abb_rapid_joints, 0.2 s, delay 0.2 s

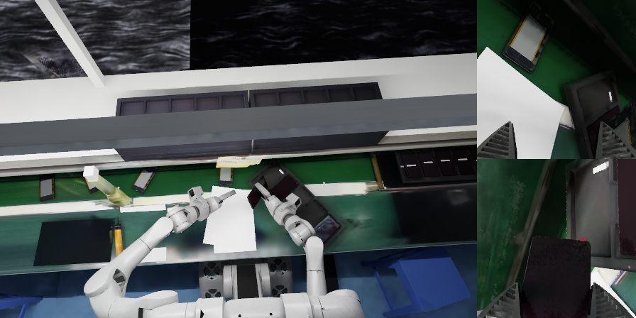R joints -92 1 5 -109 83 -37 -30, 497 -87 146, 70 39 -59, -47 -37 -80, 75. L joints 59 59 47 -109 -122 15 27, 476 77 144, 45 -52 -73, 25 -71 66, 90. Camera 52 24 1540, 40 -1 -91, -5 -100 -1
T_ROB_R: MoveAbsJ [-91.8,1.4,4.9,-109.3,83.3,-36.9,-29.8], vmax, fine, tool0;
T_ROB_R: g_MoveTo 74.8;
T_ROB_L: MoveAbsJ [58.7,59.2,46.7,-109.0,-121.9,15.4,26.5], vmax, fine, tool0;
T_ROB_L: g_MoveTo 89.7;

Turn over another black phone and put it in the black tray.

T_ROB_R: MoveAbsJ [-76.7,-1.0,-3.9,-105.3,68.7,-36.6,-48.3], vmax, fine, tool0;
T_ROB_R: g_MoveTo 64.0;
T_ROB_L: MoveAbsJ [43.7,43.1,57.9,-95.4,-100.7,19.9,39.5], vmax, fine, tool0;
T_ROB_L: g_MoveTo 90.8;
